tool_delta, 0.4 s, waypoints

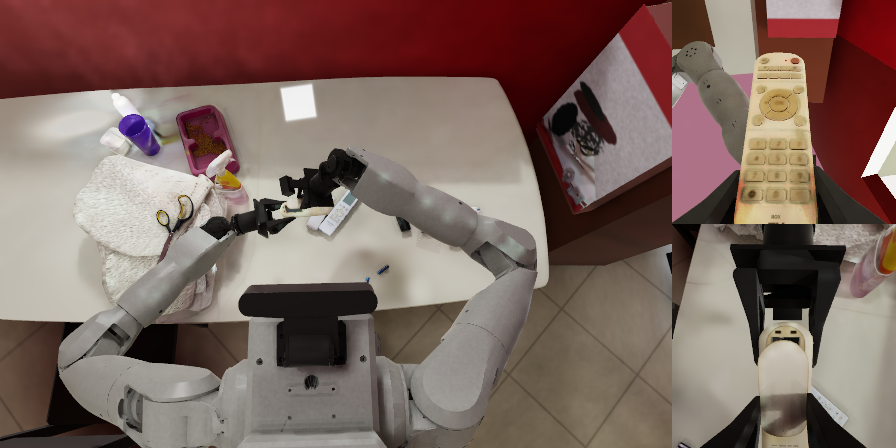R -75 992 391, -52 85 -10, -21 -1 98, 28. L -113 1045 384, 95 -23 19, -20 -1 98, 44. Camera 1302, 1 95 31, 100 -1 0

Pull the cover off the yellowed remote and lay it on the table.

R420433509499490505472 L500500500500500500456
